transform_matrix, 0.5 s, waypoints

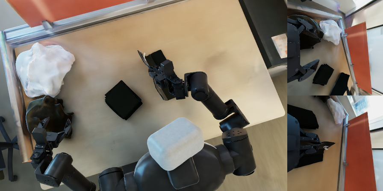R 496 -67 220, 72 27 -64, 27 -96 -10, 9. L 376 450 243, 76 -30 -58, -37 -93 -1, 92. Camera 131 88 1397, 20 -6 -98, -29 -96 0
right matrix: 0.639 0.269 0.720 0.496 0.098 -0.958 0.271 -0.067 0.763 -0.103 -0.638 0.220; gripper: 0.009
left matrix: 0.539 -0.369 0.757 0.376 -0.222 -0.929 -0.296 0.450 0.813 -0.009 -0.583 0.243; gripper: 0.092

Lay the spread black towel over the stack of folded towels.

right matrix: 0.619 0.482 0.620 0.448 0.205 -0.862 0.464 0.096 0.758 -0.160 -0.632 0.229; gripper: 0.000
